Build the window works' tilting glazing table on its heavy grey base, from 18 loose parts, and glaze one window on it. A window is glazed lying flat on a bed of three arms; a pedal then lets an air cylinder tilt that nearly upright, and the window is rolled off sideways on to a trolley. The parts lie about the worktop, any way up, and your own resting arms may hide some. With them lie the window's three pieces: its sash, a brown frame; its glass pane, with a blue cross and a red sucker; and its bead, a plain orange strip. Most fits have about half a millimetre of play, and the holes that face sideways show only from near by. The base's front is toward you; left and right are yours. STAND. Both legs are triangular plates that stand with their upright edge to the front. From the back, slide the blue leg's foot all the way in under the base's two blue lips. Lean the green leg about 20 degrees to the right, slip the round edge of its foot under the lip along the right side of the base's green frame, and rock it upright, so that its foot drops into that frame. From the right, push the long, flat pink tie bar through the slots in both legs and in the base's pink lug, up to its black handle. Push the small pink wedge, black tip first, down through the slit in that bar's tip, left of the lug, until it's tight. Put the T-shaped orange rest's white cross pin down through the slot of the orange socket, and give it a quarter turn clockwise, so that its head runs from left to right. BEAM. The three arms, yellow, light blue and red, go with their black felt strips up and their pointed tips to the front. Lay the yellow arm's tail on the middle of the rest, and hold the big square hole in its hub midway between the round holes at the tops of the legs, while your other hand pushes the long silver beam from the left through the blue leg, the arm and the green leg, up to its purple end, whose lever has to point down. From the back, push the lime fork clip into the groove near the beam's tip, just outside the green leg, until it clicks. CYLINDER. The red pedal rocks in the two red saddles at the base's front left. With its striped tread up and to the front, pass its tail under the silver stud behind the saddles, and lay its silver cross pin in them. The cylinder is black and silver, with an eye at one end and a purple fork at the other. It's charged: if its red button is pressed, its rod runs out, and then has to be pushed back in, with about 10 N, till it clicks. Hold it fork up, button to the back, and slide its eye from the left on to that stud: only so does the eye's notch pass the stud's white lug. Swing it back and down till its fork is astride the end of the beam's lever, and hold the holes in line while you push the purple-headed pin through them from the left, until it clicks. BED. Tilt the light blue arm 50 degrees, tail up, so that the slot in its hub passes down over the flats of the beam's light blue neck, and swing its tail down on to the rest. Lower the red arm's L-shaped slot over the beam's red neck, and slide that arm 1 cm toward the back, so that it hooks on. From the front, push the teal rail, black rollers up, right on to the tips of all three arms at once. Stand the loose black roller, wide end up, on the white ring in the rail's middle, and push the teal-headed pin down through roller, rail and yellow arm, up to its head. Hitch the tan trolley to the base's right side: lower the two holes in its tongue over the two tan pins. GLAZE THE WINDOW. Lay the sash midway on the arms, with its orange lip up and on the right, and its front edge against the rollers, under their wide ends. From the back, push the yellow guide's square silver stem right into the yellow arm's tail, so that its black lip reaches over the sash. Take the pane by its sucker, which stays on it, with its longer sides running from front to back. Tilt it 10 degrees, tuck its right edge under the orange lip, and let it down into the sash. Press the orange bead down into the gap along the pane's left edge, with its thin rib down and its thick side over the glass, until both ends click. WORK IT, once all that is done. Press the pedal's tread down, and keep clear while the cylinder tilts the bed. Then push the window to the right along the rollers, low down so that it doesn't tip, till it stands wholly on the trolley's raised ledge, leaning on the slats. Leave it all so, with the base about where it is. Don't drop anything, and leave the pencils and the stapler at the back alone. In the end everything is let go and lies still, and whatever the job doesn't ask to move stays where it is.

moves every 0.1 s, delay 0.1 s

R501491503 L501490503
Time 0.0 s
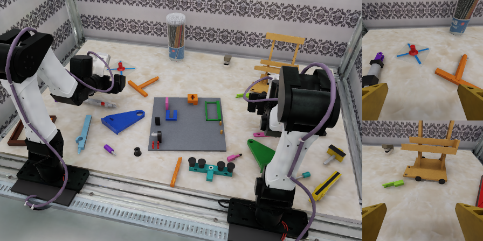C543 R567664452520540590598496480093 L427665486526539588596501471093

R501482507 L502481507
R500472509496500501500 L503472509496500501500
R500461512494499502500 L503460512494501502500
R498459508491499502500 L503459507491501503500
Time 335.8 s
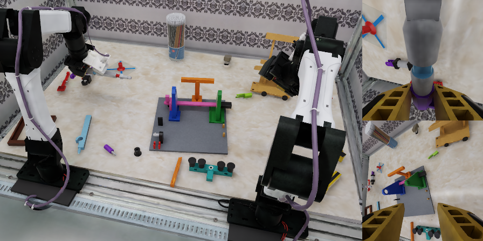C543 R552623425476569568579555472043 L409658488494593537469533411026

R475486510509502521500 L551459517522505485490
R475486508508501521500 L551459515521506485490
R476485507508500521500 L552456514521506484490
R476486506507500521500 L553455512521507483490
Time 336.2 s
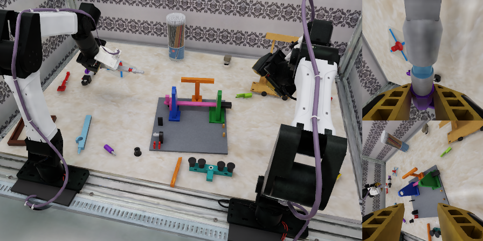C543 R546622426467561572567569472043 L422654490505588548466546418026

R476486505507499521500 L551454510521506483490
R475485503506498521500 L552452507521507482490
R475485502505497521500 L553450505520507481490
R475485501505497520500 L552449504520508481490
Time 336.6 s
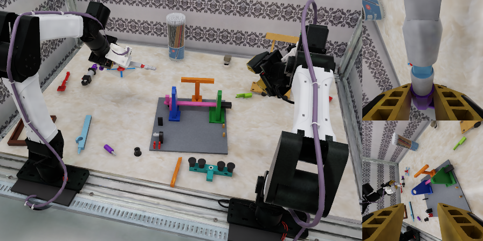C543 R540621427457553574552581473043 L435650490518581555465558426026

R475485499504496520500 L553447501519508480490
R475485497504495521500 L553447498519508479490
R476485497503495520500 L552446496518508479490
R475486495502494520500 L551444493518509478490
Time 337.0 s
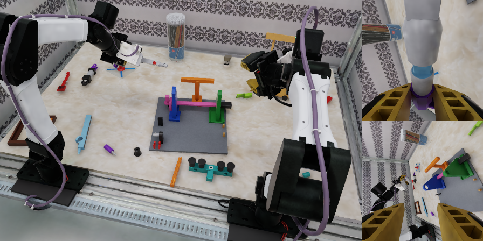C543 R534619426448544573537589473043 L448646488533574559466568435026

R475486493502493519500 L551442492518509478490
R477487492502493519500 L550442490517510478490
R479488491501493517500 L550440487516510477490
R480489491501493516500 L549439484516510476490
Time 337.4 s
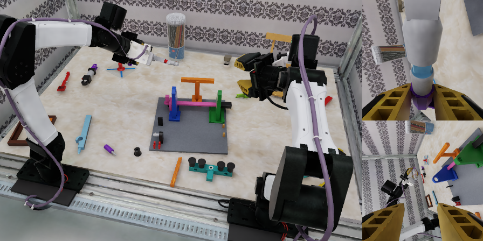C543 R528618425438536570523593472043 L461641484547565560468576443026

R481489491501493514500 L547439482516510476490
R482491491501493512500 L546438479515511476490
R484491492501493511500 L546436477515511475490
R486492492501493510500 L543436476514511475490
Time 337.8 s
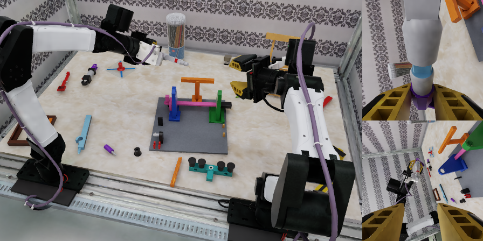C543 R524617423432531567513594470043 L473636478560555558472582451026

R488493492501494509500 L543436473514512475490
R488493492502494508500 L541435471513512474490
R489492492502494507500 L539436471513511474490
R490493492502494506500 L539436468512512473490
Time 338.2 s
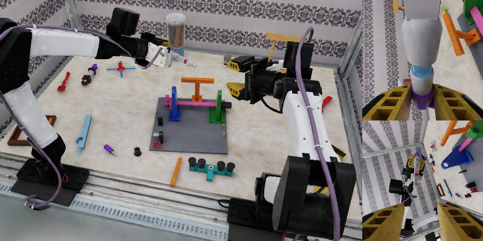C543 R522617422428527564507594468043 L484631470573544553477587457026

R491493493502495505500 L538436466512512473490
R491494493502495505500 L536437467512511473490
R491495493502495505500 L536443466510511474490
R492495493502495505500 L536449465509511475490
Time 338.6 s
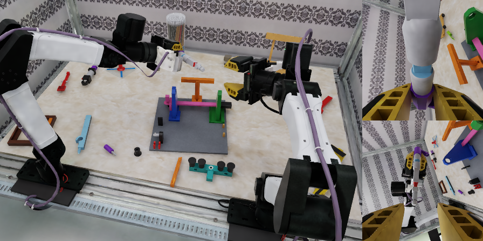C543 R520616421426525563504594467043 L495627461583532546484592463026

R493495494502495504500 L528454473508509478490
R494495494503496503500 L527466477506508480490
R494495495503496502500 L525475483504506483490
R495496495503496501500 L521479485503505485490
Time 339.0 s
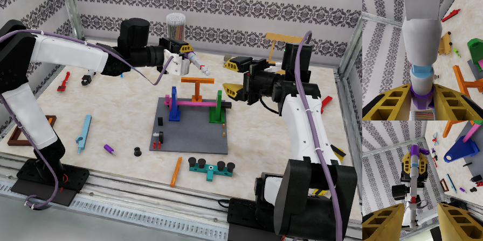C543 R520616420425524562502594466043 L502625455589523540491594467026

R495496496503496501500 L519479486503504486490
R495496496503497501500 L516475488504503485490
R496496496503497501500 L516475489504502485490
R498497497503498501500 L514476490503502486490
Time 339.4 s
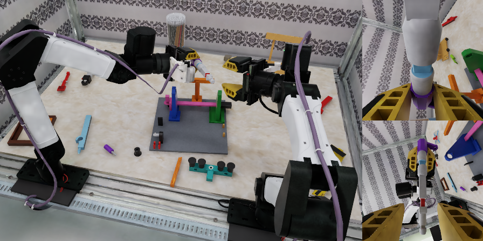C543 R519615419424523561503595468043 L506629452591521536491594467026

R499498499 L512475492503501487490
L511474492503501487490
L510473493503501487490
L510474493503500488490
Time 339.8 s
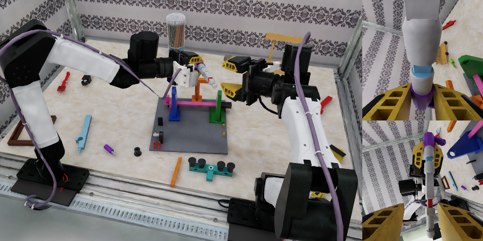C543 R518615419423521560502595470043 L509630450592520534492594467026

L509475494502500488490
L509475494502500488490
L507474496502500488490
L506473496503499489490
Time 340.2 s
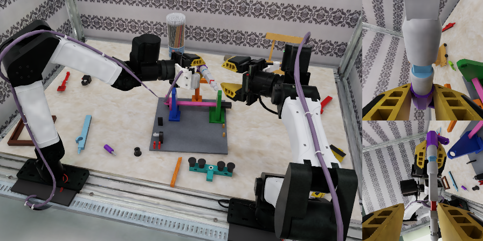C543 R518615419423521560502595470043 L510632449592519534493594466026

L505471496503499489490
L505471496503499489490
L504471497503499489490
L504471497503499489490
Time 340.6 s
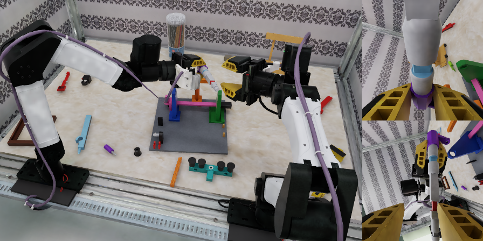C543 R518615419423521560502595470043 L510631449592518534494594466026

L504474497503500490490
L502477499502500492490
L501482500502499494490
L500486500502499496490
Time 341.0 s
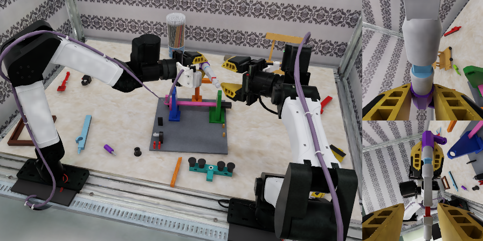C543 R518615419423521560502595470043 L511627449593512534499594467026

L500489500502500497490
L499492500
L499494500
L499495500
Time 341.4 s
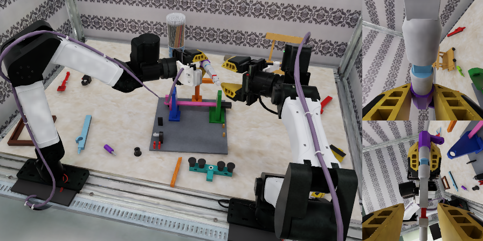C543 R518615419423521560502595470043 L511626449593510535501595468026

L499495500
L499495500
L499496500
L499496500
L500498499
hold
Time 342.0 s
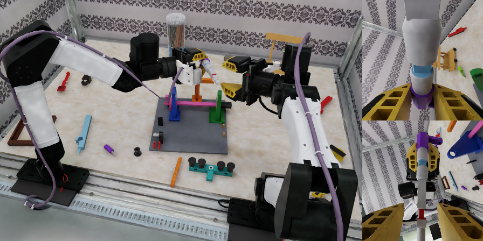C543 R518615419423521560502595470043 L511625448593509535502595469026

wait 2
R497502503
R493503507499500499500
R491502510500501499500
R490500514
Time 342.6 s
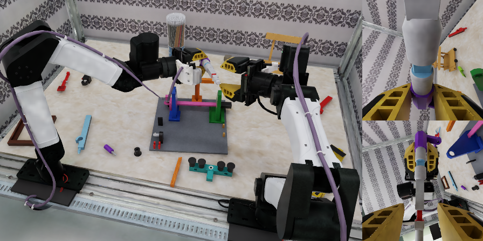C543 R516616419422522559503595469043 L511625448593509535502595469026

R492500515
R493501514
R496501511
R496500509
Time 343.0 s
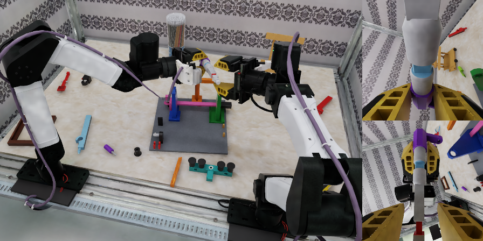C543 R514617422423522559503595468043 L511625448593509535502595469026

R495500509
R494501508
R494501509
R494501510
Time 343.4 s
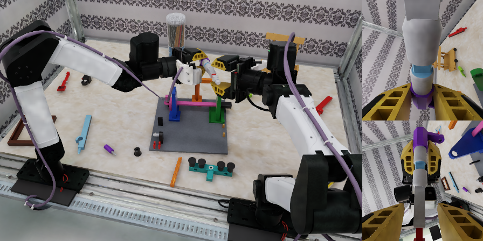C543 R512617423423522559503595469043 L511625448593509535502595469026

R495501508
R498501507
R500500505
R500499505
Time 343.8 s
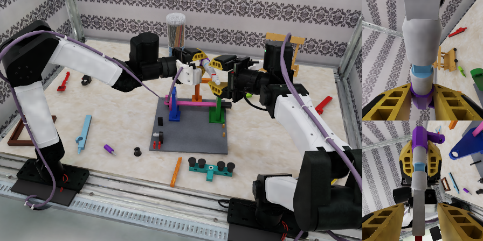C543 R511617424423522560503595469043 L511625448593509535502595469026

R500499504
R499499504
R499499503
R499499502
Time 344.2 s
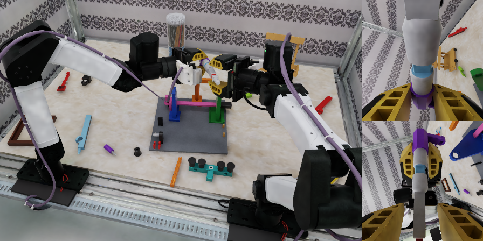C543 R511617425423522560503595469043 L511625448593509535502595469026

hold
hold
R500499500500499500460
R500500500500499500460
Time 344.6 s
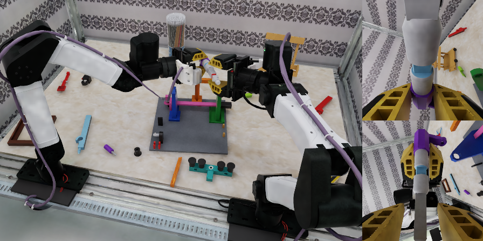C543 R511617425423522560503595469032 L511625448593509535502595469026

R500500500500499500479
R500500500500500499487
R500500500500500499487
R500500500500500499487
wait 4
L499499501499500499514
L499499501499500499512
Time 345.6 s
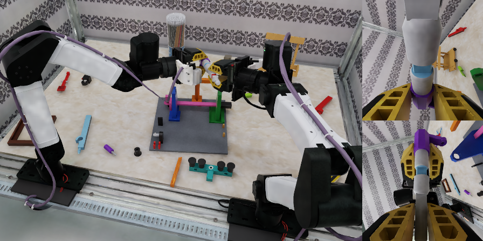C543 R511617425423522560503595469014 L511625448593510535502595469026

L499499500500500499510
R500496499
R500495499
R500495499
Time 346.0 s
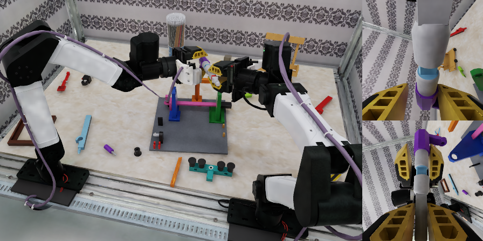C543 R511618425423523560504595469014 L511625448593509534502595469037

R500496499 L490499496
R500496499 L481499493
R500497499 L473500489
L468502489499500501500
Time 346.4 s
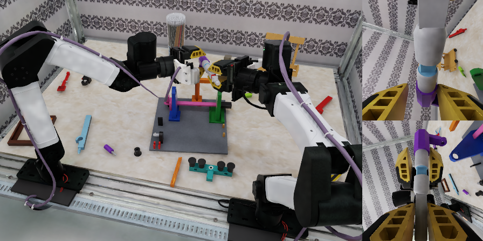C543 R510617425423523560504595470014 L508623446594508534503595470037

R509505498501499498490 L473503493499500503500
R516510496502498496490 L479506496498500505500
R510520487503490492490 L485523499494502514500
R498528476503481490490 L487539502491503522500
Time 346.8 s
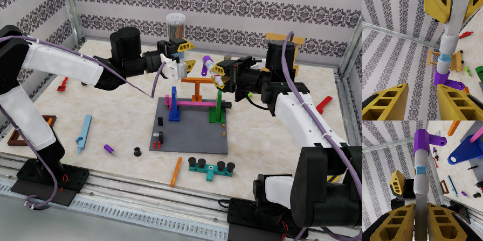C543 R515619426425525562507595471014 L501615444594503533507596472037

R483532467502473491490 L485550502488505528500
R477534465499471492490 L484550499488507530500
R474531463499470495490 L480549494487509531500
R473526461499470497490 L477549490485511531500
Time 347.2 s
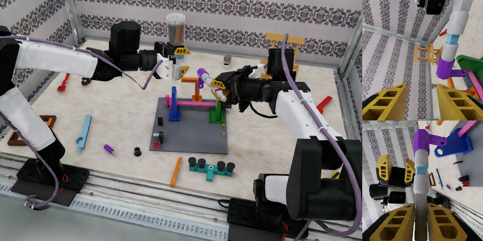C543 R510629418416533544523594474014 L497623445592526528485592463037

R473519461500470500490 L472548486483512530500
R474514461501471502490 L468547482481513529500
R475509463502472504490 L465545477478514528500
R476506465502473506490 L463542473476514527500
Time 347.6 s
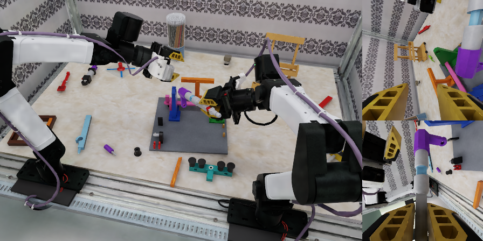C543 R503635408409536520533593482014 L490629444586548516463581454037

R478503470501476507490 L461538469473514525500
R480502474500479508490 L460537465470514524500
R482498483501484509490 L460534462467513522500
R484495490503487509490 L461529460465512519500
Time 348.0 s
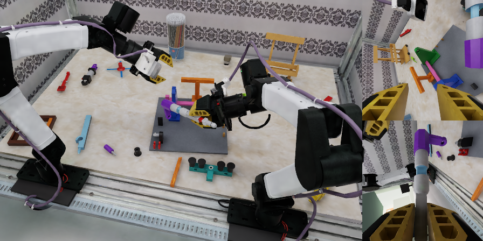C543 R497638402406534503534594490014 L481630440578563498447565446037

R486492498506490510490 L463521460465510516500
R488491504507493510490 L467515462466509513500
R491491504506494509490 L475513467471507511500
R492492502504495508490 L479511470472506509500
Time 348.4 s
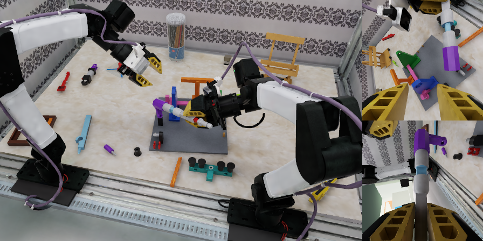C543 R493636404405531500531595499014 L473630435572566481439548437037

R493494500502496507490 L481509473473505508500
R494495499500496507490 L484508478477504507500
R495496498500496506490 L485507479478503506500
R495498497499496506490 L486507479477503505500
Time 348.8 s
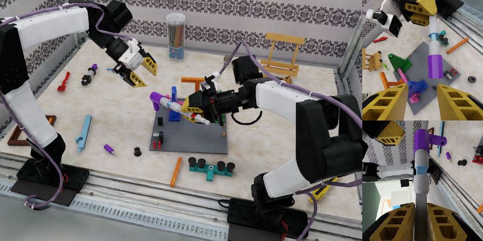C543 R492635405404528501528596504014 L470629431570565471436539433037

R495499496498496506490 L489508482479502505500
R496500495497496505490 L490509484480502505500
R498503494496496504490 L491508483480502505500
R498504492496495504490 L492509485480501505500
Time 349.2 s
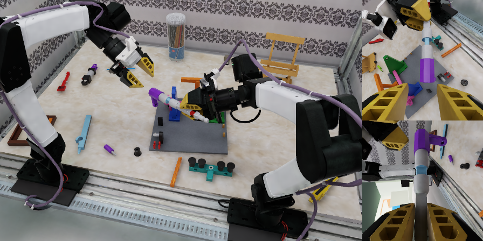C543 R492633406404527502527596506014 L469629430570563466436533431037

R498504492496495504490 L493511485480501505500
R498503492496495504490 L495514486482501504500
R499503493497496503490 L496515487483501504500
R499503494498497502490 L496515487484501504500
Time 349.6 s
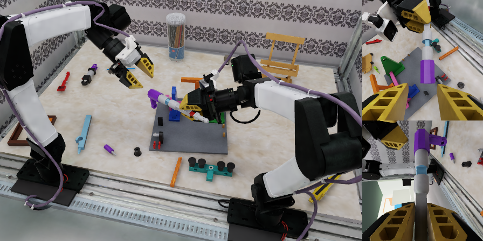C543 R491634405403525499525597503014 L469629430570561463436530429037

R500502496 L495516488485501505500
R500501498 L495515488485501505500
L495515488485501505500
L494515488486501505500
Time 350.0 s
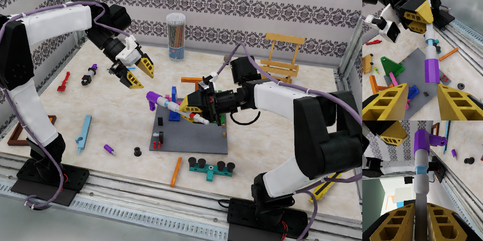C543 R491634404403524497523597503014 L469629430570561462436530429037

L494515487486501505500
L493513487487501505500
L493508489490501504500
L495503492493501503500
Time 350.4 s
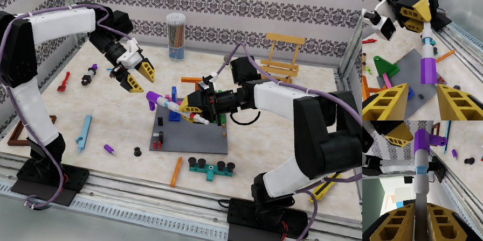C543 R491634404403524497523597504014 L469633428568559456435521427037

L496501494496500502500
L498501496
L499500498
hold
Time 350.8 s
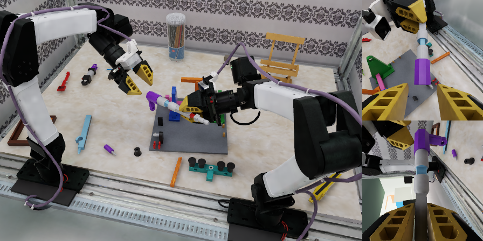C543 R491634404403524497523597504014 L468633426567558454434518427037

hold
hold
hold
L503502499501500500519
L507504497501500499519
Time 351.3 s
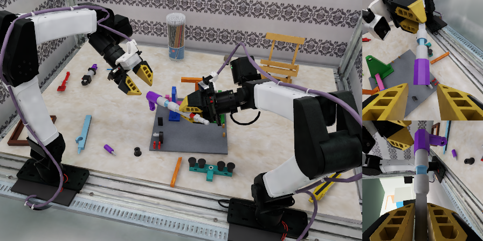C543 R491634404403524497523597504014 L468633426567558454434517427045

L510506496501499499510
L514506498503498498500
L516504497504499497500
L515502498505499496500
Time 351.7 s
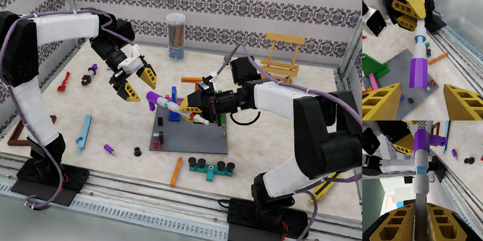C543 R491634404403524497524597503014 L469637424566558452435513425055

L512498500506499496500
L511497501506499496500
L511497500506500496500
L510498499505500496500
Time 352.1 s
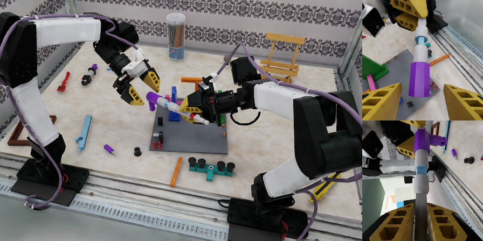C543 R491634404403524497524597503014 L471639423566558453435513425055

L510498498505500497500
L511498498505500496500
L510496499506501496500
L508495501506500496500
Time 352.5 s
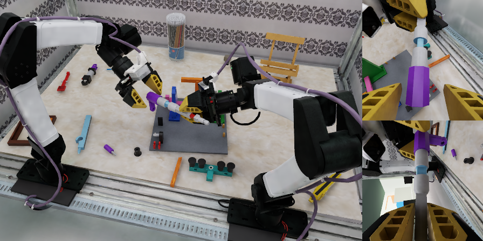C543 R491634404403524497524597503014 L473640422566558452435512425055

L506494503506500496500
L506494503506500496500
L505494502506500497500
L505494502506500497500
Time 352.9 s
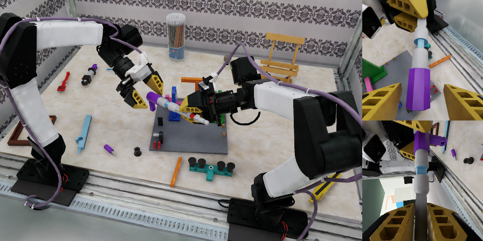C543 R491634404403524497524597503014 L473640422566558453435513425055

L504495502505500497500
L502498502503500498500
L501501502
L500502501
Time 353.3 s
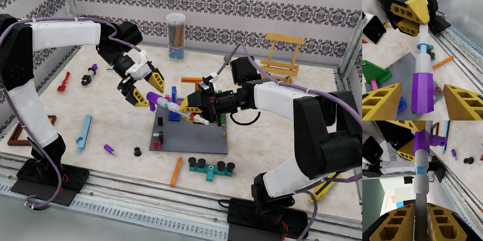C543 R491634404403524497524597503014 L475639422568558455436519426055

hold
hold
hold
L500501500500500501460
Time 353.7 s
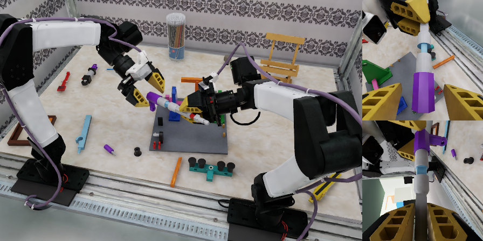C543 R491634404403524497524597503014 L475639423568558455436519426055

L500501500500500501460
L500501500500500501465
L500500500500500500475
L500500500500500500475
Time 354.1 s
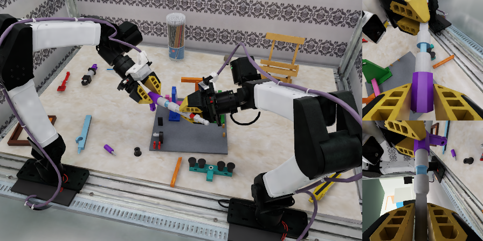C543 R491634404403524497524597503014 L474639423568558455436519426026

L500500500500500500475
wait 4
R501500500500500500514
R502500501500500500512
R502500501500500500510
hold
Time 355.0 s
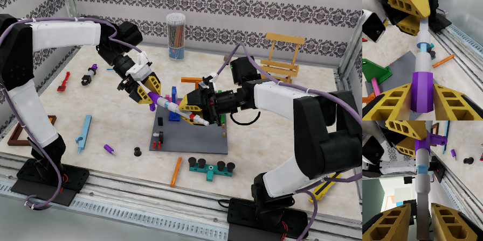C543 R491634405403524497524597503026 L474639423568559456436519426026

hold
hold
R504499500
R507499500
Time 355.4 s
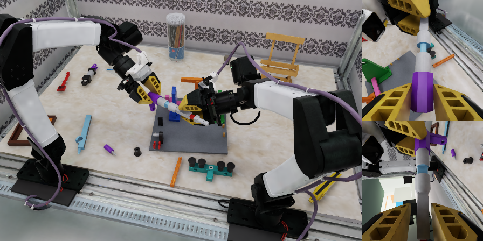C543 R491634404403525497524597503026 L474639423568559456436519426026

R509499498
R510500495498499500500
R510500494
R509499495
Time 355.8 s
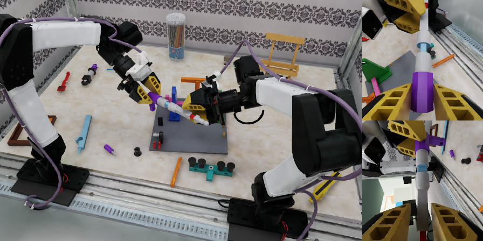C543 R494634405403525497525597503026 L474639423568559456436519426026

R509499494
R509499494
R509498495
R509498495
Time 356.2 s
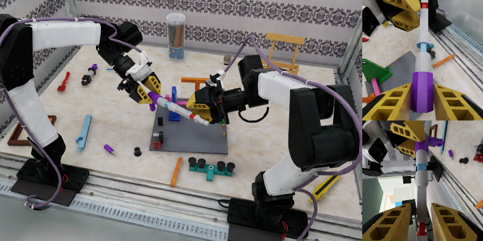C543 R497633405403525497525597504026 L474639423568559456436519426026

R508498495
R508498494
R508497494 L499491504502500499490
R508497494 L498482508504500498490
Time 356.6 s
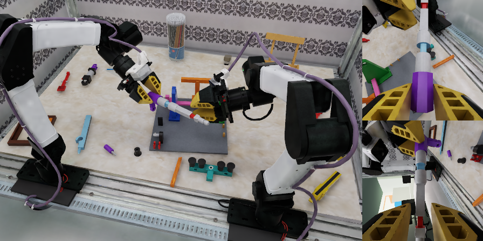C543 R499633405403526497526597505026 L474639423568558456436519426026

R507497495498500502500 L493469513506499497490
R507497496497501502500 L489458516508499496490
R505497496497501502500 L486463515507498497490
R505498498497501501500 L479465514507497498490
